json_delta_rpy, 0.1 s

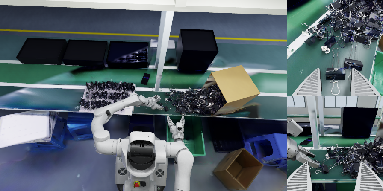R 332 -266 169, 93 -1 -38, -1 -100 2, 119. L 499 -160 42, 30 -57 -77, -89 -46 0, 73. Camera -164 -5 1422, 48 1 -88, 4 -100 1

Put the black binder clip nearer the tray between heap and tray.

{"left": {"position": {"x": -0.2, "y": -0.8, "z": -3.5}, "grip": 0.60}}
